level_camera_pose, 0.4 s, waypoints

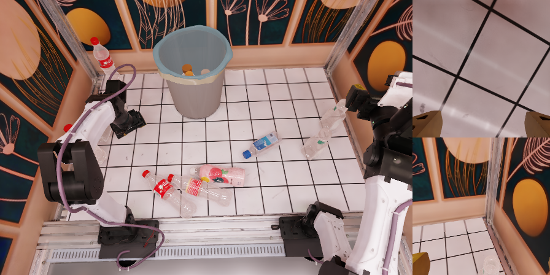R 430 475 397, 26 18 95, 97 -7 -25, 82. L -296 745 454, -3 97 25, 87 -10 48, 58. Camera 855, -2 87 49, 100 2 0
R607619349526518595597493475082 L426686364497597525587490548058

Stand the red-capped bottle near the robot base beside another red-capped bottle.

R607619349526517595597493475082 L434689331525595480567498574058
